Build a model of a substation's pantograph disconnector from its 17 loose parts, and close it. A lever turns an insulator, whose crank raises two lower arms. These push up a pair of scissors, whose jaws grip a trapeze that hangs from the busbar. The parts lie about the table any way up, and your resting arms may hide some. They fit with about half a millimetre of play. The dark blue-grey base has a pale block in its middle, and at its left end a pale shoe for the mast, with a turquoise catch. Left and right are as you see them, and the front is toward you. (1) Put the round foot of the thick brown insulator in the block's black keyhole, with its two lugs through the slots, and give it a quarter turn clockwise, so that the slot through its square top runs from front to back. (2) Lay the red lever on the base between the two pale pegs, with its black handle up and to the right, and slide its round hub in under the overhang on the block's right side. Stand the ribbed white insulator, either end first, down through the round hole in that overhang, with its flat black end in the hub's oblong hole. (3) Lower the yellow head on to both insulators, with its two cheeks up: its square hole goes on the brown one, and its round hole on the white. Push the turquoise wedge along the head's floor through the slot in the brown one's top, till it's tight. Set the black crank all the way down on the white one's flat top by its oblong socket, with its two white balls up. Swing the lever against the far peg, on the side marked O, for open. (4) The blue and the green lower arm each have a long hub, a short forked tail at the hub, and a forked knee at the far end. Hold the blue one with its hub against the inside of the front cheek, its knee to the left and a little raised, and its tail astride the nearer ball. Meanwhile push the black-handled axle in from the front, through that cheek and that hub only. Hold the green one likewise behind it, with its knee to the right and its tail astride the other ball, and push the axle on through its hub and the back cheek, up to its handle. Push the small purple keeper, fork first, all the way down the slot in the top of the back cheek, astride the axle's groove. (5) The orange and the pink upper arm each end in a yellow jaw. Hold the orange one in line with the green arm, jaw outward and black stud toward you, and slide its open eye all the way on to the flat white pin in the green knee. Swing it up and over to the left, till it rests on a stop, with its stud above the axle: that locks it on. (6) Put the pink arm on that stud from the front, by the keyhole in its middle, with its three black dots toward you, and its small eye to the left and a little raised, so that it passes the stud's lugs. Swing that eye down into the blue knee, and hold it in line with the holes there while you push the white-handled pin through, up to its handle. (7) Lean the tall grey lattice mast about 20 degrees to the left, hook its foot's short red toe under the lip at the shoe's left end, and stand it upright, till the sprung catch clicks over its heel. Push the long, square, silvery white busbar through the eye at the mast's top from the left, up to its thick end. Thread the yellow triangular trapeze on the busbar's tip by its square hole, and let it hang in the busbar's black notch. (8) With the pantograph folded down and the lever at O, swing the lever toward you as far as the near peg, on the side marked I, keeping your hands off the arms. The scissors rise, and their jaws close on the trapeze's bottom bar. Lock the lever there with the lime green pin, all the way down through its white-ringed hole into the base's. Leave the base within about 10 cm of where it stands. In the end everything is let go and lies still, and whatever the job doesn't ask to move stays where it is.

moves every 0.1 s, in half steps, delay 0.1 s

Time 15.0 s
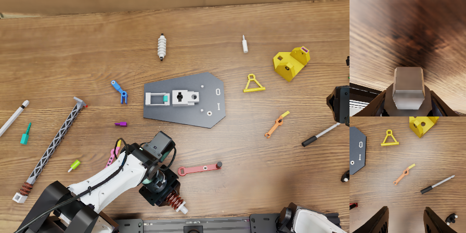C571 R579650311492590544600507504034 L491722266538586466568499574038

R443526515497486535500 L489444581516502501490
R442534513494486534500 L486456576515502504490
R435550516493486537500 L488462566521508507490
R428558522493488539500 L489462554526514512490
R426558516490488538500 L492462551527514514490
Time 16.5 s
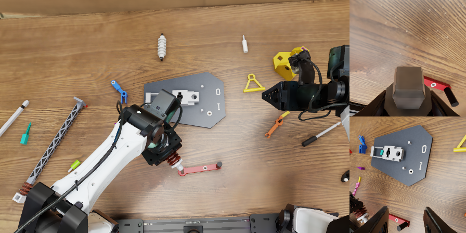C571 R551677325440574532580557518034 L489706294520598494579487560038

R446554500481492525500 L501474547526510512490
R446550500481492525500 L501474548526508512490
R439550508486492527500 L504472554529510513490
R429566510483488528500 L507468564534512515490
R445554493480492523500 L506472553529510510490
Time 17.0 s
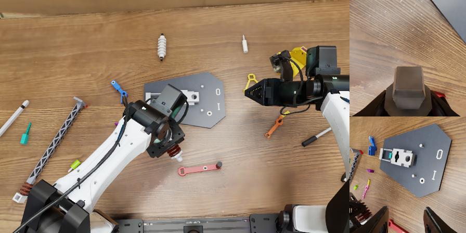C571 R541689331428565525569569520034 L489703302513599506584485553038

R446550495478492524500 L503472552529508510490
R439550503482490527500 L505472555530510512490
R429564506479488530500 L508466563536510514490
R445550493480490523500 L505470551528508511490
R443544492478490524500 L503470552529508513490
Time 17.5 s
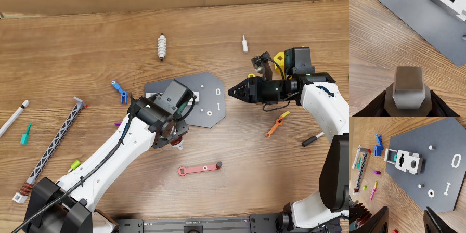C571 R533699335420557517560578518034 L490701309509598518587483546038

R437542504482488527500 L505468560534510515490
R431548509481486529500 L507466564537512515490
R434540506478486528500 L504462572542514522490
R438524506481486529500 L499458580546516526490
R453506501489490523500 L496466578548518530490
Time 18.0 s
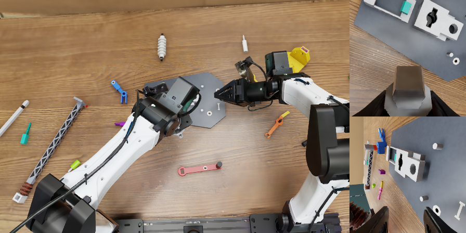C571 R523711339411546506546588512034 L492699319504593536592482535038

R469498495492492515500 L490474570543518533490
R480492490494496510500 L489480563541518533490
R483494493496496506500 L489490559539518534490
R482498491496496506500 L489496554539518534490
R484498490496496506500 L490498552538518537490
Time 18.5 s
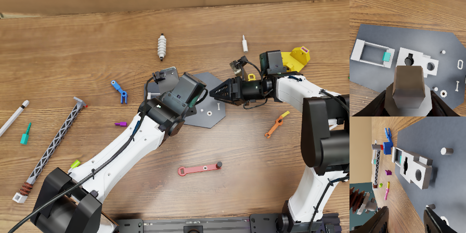C571 R520711339409542505542590511034 L494696332500581558597485520038

R487500491495496504500 L490502547537516535490
R492502493 L490506543537516535490
R498504496 L489516532536514532490
R499502498 L488522521530510530490
L487522511522506527490
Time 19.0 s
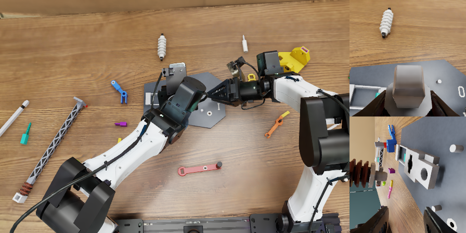C571 R519710338408540502540591511034 L496698343500562578600493506038

L489518505514502520490
R502500499 L491512504511500513490
R503500501 L495510504511498508490
L495510504511498504490
R504500503 L495514504509496505490
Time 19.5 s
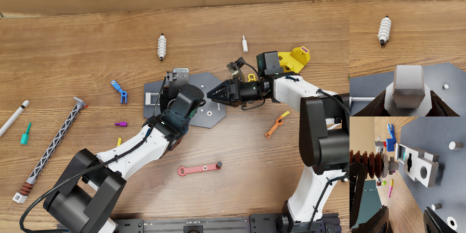C571 R519711338408540502540591509034 L496702345500555583600498501038

R504500505 L495512503508496503490
R504500503 L494506501506496504490
R504498503 L492500497504496505490
R504498503 L493494499504496505490
R504498503 L494492501504496505490
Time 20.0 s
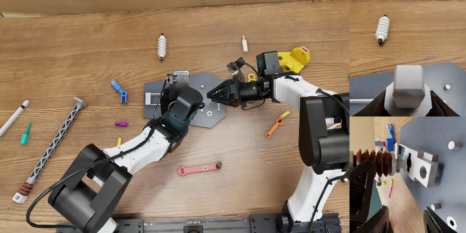C571 R519711338408540502540591509034 L496705345501554584600498500038

R504498503 L494492501504496505490
R504498503 L494492501505494502490
L496492500505496502490
L496496497
hold
hold
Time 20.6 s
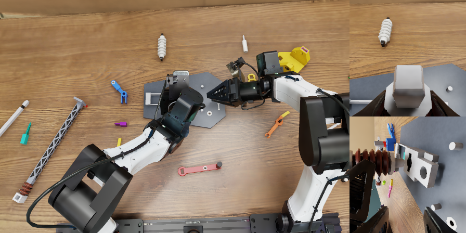C571 R519711338408540502540591510034 L495704345499552585600500502038

L501494502
L501496502
L503496501
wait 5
L502506499
L504512498498500501490
L503516496
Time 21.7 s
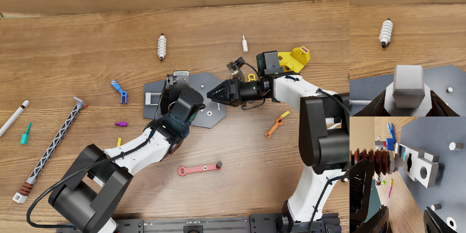C571 R519711338408540502540591510034 L495704345499551586600499502038

L500520496
L497524499
L496526497
L496526497
L496526497
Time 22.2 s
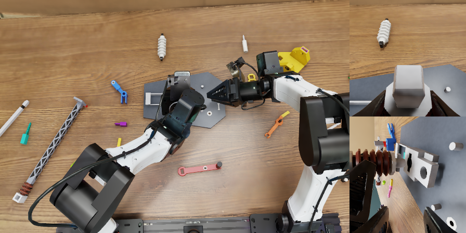C571 R519711338408540502540591510034 L496704345499551586600499501038

L496526497
L495528498
L493530499498498501490
L495528498
L492526497
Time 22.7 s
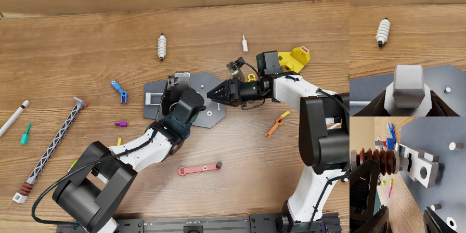C571 R519711338408540502540591510034 L496706345500550587600498502038

L492522497495498504490
L495518498
L495518498
L495518498
L495514498
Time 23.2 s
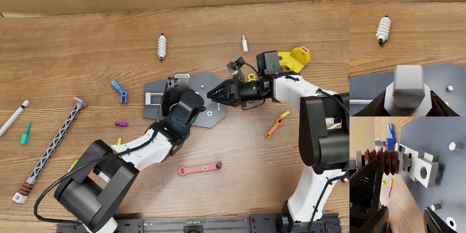C571 R519711338408540502540591510034 L496707345499550586600499502038

L495514498
L496514497
L496514497
L496514497
L496514497
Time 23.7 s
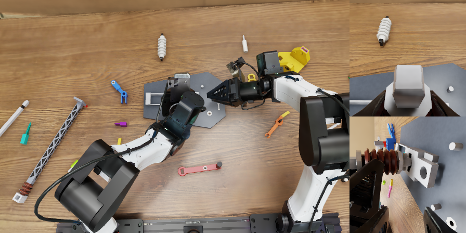C571 R519711338408540502540591510034 L496707345498550587600499502038

L496512497
L498512496
L499512498
L499512498
L499512498
L501512497
L501512497
L501512497
L501512497
L497504499496500500490
L493498504496500497490
L494494501
L495490498499500498490
L496488497
L498484496501502497490
L498490496
L498498496499502498490
L497506495
L496512495496502502490
L496512495
L497512495
L497512495
L497512495
L496512495
L497512495
L497512495
L497512495
L497512495
L497512495
L497512495
L497512495
L497512495
L497512495
L502482504499502498490
L505454511504500494490
L504440513505500493490
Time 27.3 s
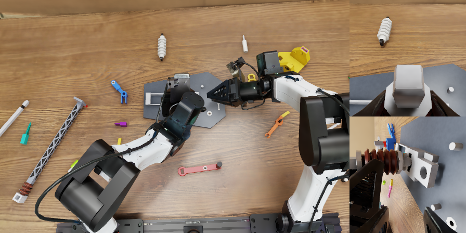C571 R519710338408540502540591510034 L496707345498550587600499503038

L503430514507500492490
L504434513511500490490
L505442511512500492490
L504450507512498492490
L503456505511498495490
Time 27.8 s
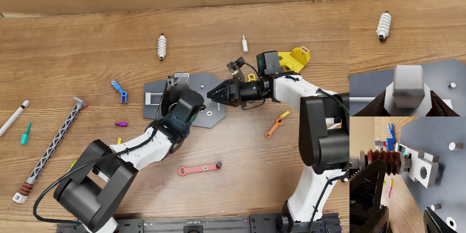C571 R519710338408540502540591510034 L496708345498553585600500502038

L502462504509498496490
L501468502507498496490
L500474500507498496490
L500476500507498496490
L500476500505498497490
L500476500505498497490
L500476500505498497490
L500476500505498497490
L498476501505498497490
L498476501505498497490
L498478501505498497490
L498478501505498497490
L498480501
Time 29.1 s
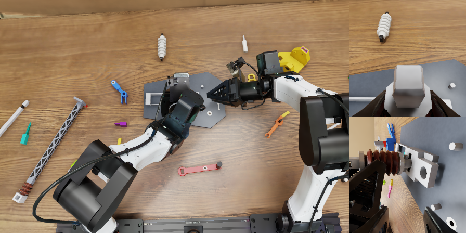C571 R519710338408540502540591510034 L495708345499553585600499502038

L499484503
L501484506
L504486507
L505486506
L505486506
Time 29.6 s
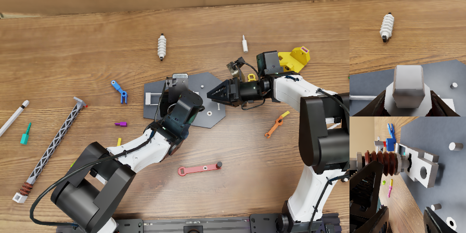C571 R519710338408540502540591510034 L494707344497553585600500503038

L505486506
L505486506
L505488506
L505488506
L505488506
L505488506
L505490506
L504492505
L504492505
L504494505
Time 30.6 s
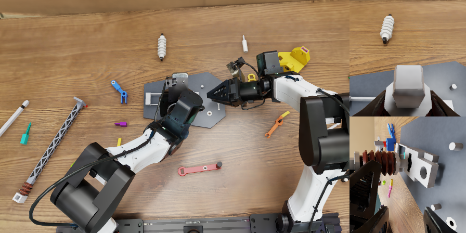C571 R519710338408540502540591510034 L494706345498552585600500503038

L504494503
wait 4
L505504497
L509508496
L509510496
L507512496
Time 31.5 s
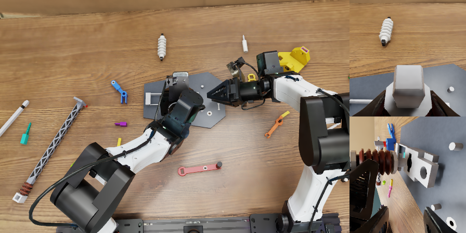C571 R519710338408540502540591510034 L495705345498551586600499503038

L503516496
L501518497
L500522496
L500526496
L498532496
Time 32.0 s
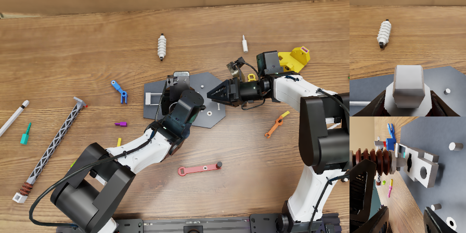C571 R519710338408540502540591510034 L496704345499550587600498502038

L494538496495498504490
L493542495494498505490
L492544493492498506490
L491544491490498507490
L491544491492498506490
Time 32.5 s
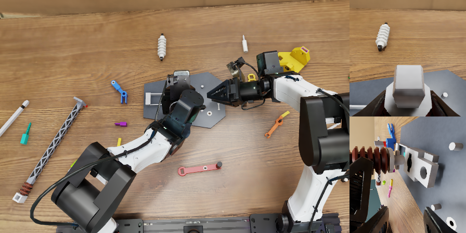C571 R519710338408540502540591510034 L497703346500548588600496502038

L491542491492498506490
L491542491492498506490
L490538489492498506490
L491526491494498505490
L491518491
L494514492
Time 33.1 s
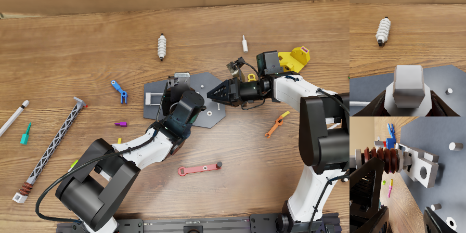C571 R519710338408540502540591510034 L496707346499550587600498503038

L495514494
L495514494
L496512493
L496512493
L496512493
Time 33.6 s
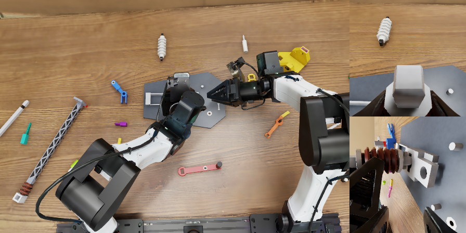C571 R519710338408540502540591510034 L496707346498550587600498504038

L497512495
L497512495
L497512495
L497510495
L497510495
L498508496
L498508496
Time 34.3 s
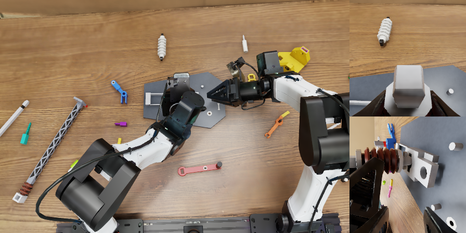C571 R519710338408540502540591510034 L496707346498549587600498504038

L498508496
L498508496
L498508496
L498508496
L498508496
L498508496
L498508496
L498508496
L495502498
L492494497
L491494495
L493492495
L496484502504500498490
L497480504
L498480501
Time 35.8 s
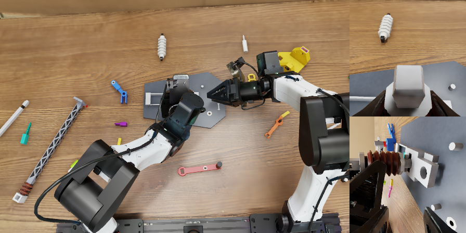C571 R519710338408540502540591510034 L495708345498551586600499503038

L499480498
L500486500
L498492501
L497498504502500499490
L497502504
L497504504
L498504501
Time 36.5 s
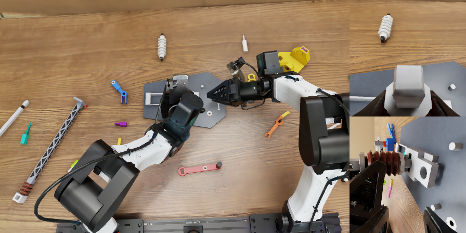C571 R519710338408540502540591510034 L495708345498550586600498503038

hold
hold
hold
L499504503
hold
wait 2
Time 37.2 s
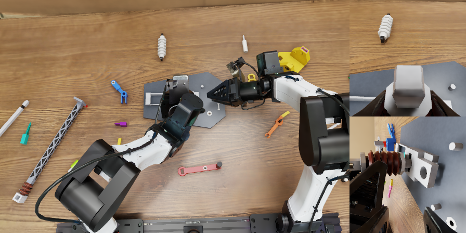C571 R519710338408540502540591510034 L495709345498550586600498503038

L501494502
L501494502
L502502499
L501508497498500501490
L498516496
L498520496
L497520495
L497516499500500500490
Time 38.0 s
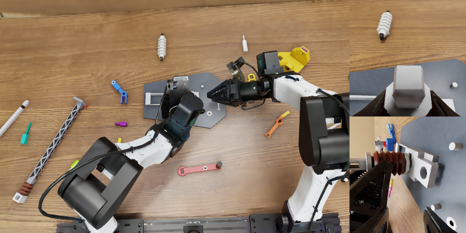C571 R519710338408540502540591510034 L495710345498551586600498503038

L500510504504498498490
L500508504
hold
hold
hold
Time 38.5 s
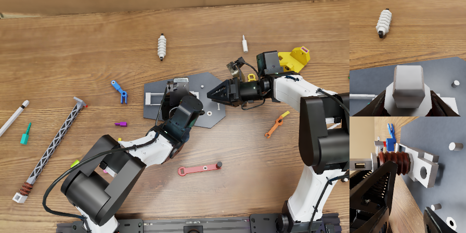C571 R519710338408540502540591510034 L495712345498550587600498503038

hold
hold
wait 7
R521492503508506485500 L504500503500512500490
R545486505515512472500 L505498502500524500490
R565472492519516462500 L507498501498536501490
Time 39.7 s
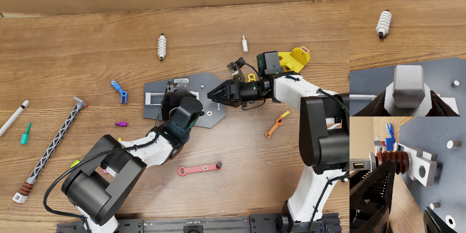C571 R521710338410543503544590509034 L496712345500548587600499500038

R576464478519516457500 L507498501498544501490
R560478477515510463500 L507496501498538501490
R562484476513510463500 L511494499498540501490
R567486469511510459500 L511492499500542500490
R564484471511510463500 L511492499500538500490
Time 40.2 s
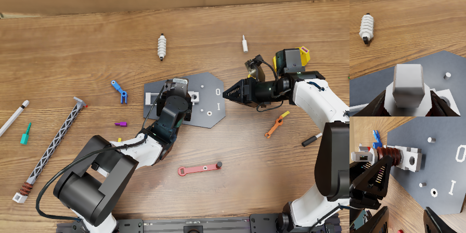C571 R533702333422561514562578508034 L496712345520549585598499478038

R567476474515510462500 L510490497502540499490
R571478467511512459500 L510488497502540499490
R566484467510510462500 L508488498502538499490
R567478469512510461500 L509486500504538498490
R572476465511512459500 L509486500504540498490
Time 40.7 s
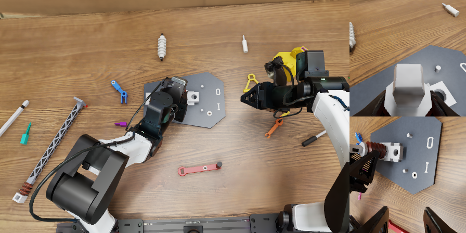C571 R544694328436574523577564507034 L496712345538549578590499457038

R566478470510510462500 L507486501504536498490
R567472474512510461500 L508484503504536500490
R571468472512512461500 L508482507504536500490
R567462478513510463500 L509480509506534499490
R570454479516512459500 L507480510506536499490
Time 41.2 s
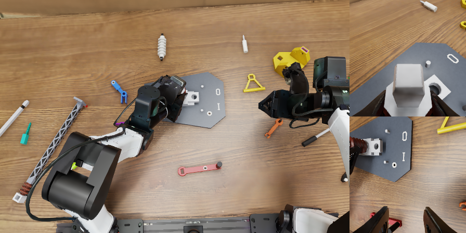C571 R555687320454583531588547503034 L497712344554549568579499439038

R574454475515512457500 L505480511506540499490
R565464477513510463500 L505480511508534498490
R566460476511512459500 L504478509508536498490
R571460472510514457500 L504480509506536499490
R563466478510512462500 L503480512508532498490
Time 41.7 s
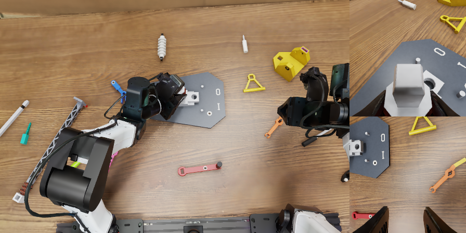C571 R564681315471589537595531498034 L497712344566550556565499424038

R559462480512512461500 L503480510510534497490
R552466479507512461500 L503480510508534498490
R548466481507512461500 L503480510509532500490
R540464487509510464500 L504478509513538498490
R530466490508508467500 L503476512515544499490
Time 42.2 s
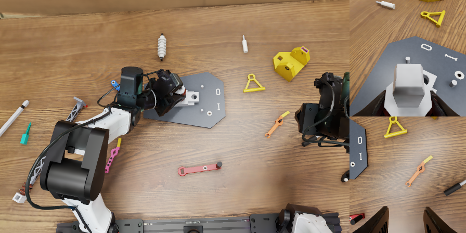C571 R572675310491590542599513493034 L497712344576550541547499412038

R522474494506506475500 L502478513516534497490
R517482498505506482500 L503476514519536497490
R515488499503506487500 L502476517520540499490
R511490499504504489500 L501476520520544499490
R508490498505504491500 L499478521521544498490
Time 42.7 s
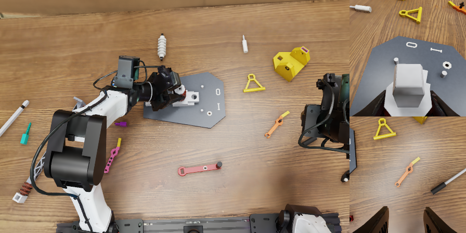C571 R575672309500590544600504491034 L497712344585550517521498402038

R505490502504502494500 L499482516517534498490
R506494504 L499486512513526498490
R504498507 L500490509508518498490
R502502508 L500494504502514499490
R502500508 L500494504502508499490
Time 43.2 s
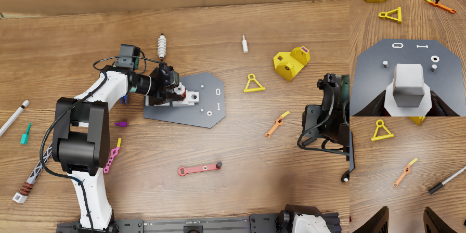C571 R575671309502589545600502491034 L498712343587550502503499400038

R502502508 L501494506
R501502506 L501494506
R501502506 L501494506
R501502506 L501494506
R501502506 L499494507
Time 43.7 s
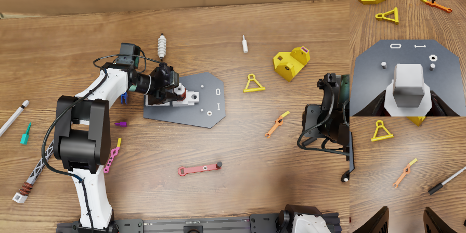C571 R575671309502589545600502491034 L498712343587550500501500400038

R502502504 L499494507
R502504504 L501494506
R501504502 L500494504
L500494504
L500494504
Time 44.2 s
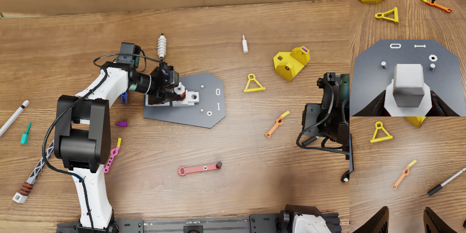C571 R575671309503589545600501491034 L498712343587550500500499400038

L500494504
L500494504
R492486493498504501506 L500496504502500499514
R482470486501508502506 L501498502502500499513
R464480473496508502500 L490490503503500501512
R452498461494506501500 L480476505505500497500
R446516449490504503500 L474464511511502495500
R445522447492504502500 L462452514513500496500
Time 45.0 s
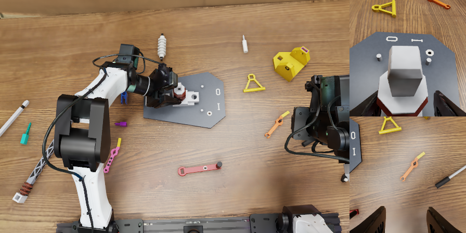C571 R567670305502591541600501493040 L495714342585552498502493400050

R446532444489504501500 L457444517515500495500
R448536448489502501500 L453438518516498497500
R448540454490502498500 L453436514517490498500
R449544456490502498500 L459436507515484499500
R450546458489502496500 L459432493508478503500
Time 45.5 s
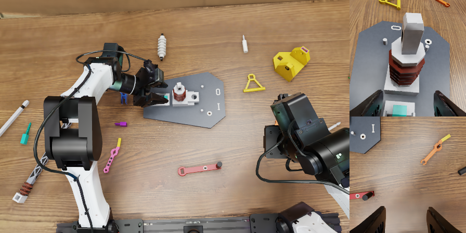C571 R552676296498594535600502501040 L485711342585553500508488401050

R453550458489502496500 L461432488506474504500
R451554459488500495500 L462436485504470505500
R455552462490500494500 L463442485502472504500
R455554467491500495500 L463444480500470504500
R456558468493500495500 L461448479500470504500
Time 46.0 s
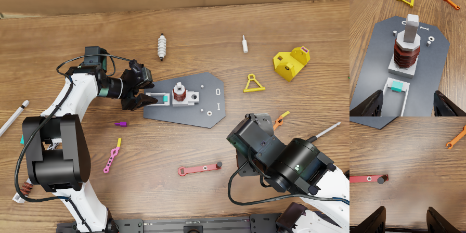C571 R539684287497596529600500508040 L477704339580558513525487404050

R461558470493498495500 L465450479500470504500
R467566474490498494500 L463450480501470506500
R470572479491498495500 L464450476501468506500
R475568481490498494500 L464454477503470505500
R493570490490500494500 L460452473499466507500
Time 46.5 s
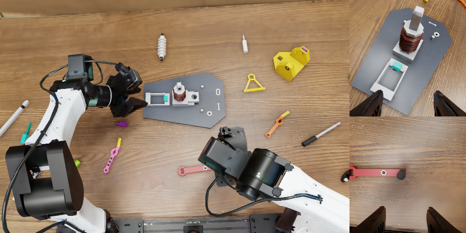C571 R528696283497597525599500513040 L469699334573564525545483412050

R504572503494502496500 L456454468497460508500
R512554501494502496500 L450450462496456511500
R514532497494502496500 L449450460495454512500
R513516498495502498500 L449454460495454512500
R512512497495500498500 L448458458493452512500
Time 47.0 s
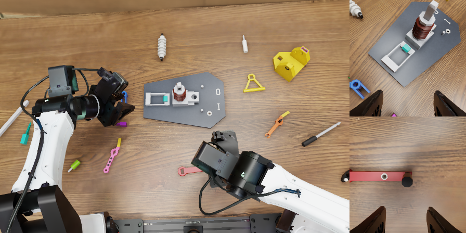C571 R525705284496597525599500513040 L458691326557572540570483431050

R513514496494500496500 L448462457493452512500
R513512496494500496500 L448462458495452512500
R513512496494500496500 L449462460495452512500
R509510496 L449460460495454512500
R506508495 L449458460495454513500
